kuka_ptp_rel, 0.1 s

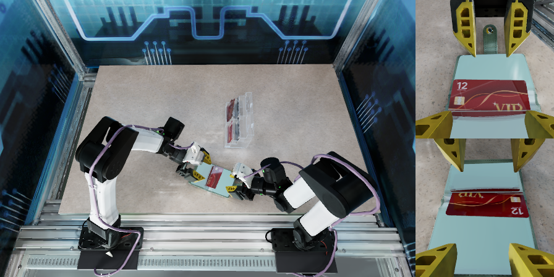R joints 31 91 6 49 -32 -22, 190 -83 23, 30 81 -50, 94 -34 1, 41. L joints -29 113 53 -12 61 70, 231 9 38, -30 -83 -47, -94 35 -1, 59. Camera -169 -12 933, 51 1 -86, 1 -100 -1

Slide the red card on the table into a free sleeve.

R: PTP_REL {A1 -0.17, A2 -0.09, A3 -0.05, A4 -0.10, A5 -0.13, A6 -0.12}
R: GRIP(41.6)
L: PTP_REL {A1 -1.04, A2 -0.99, A3 1.12, A4 -2.20, A5 -3.18, A6 -0.66}
L: GRIP(76.5)
